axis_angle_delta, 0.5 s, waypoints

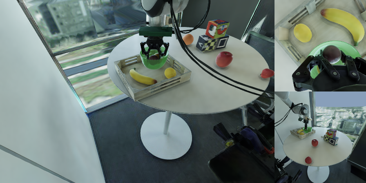R 676 219 61, -13 13 -98, 62 79 2, 55. Camera 152 530 448, 66 -25 -71, -43 -90 -8

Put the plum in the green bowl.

position: 1.1 -0.1 -0.7; rotation: -0.23 -0.24 -0.94 1.7; gripper: 1.5
